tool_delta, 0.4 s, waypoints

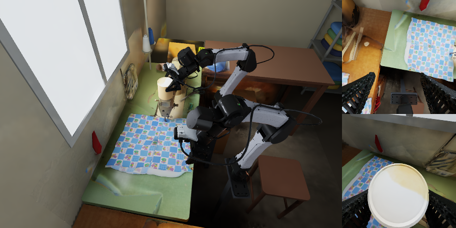R -26 669 841, -79 58 -17, -20 0 98, 83. L 65 636 407, -48 88 -1, -1 1 100, 94. Camera 964, 0 73 68, 100 0 0

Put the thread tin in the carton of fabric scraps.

R507504490500499500460
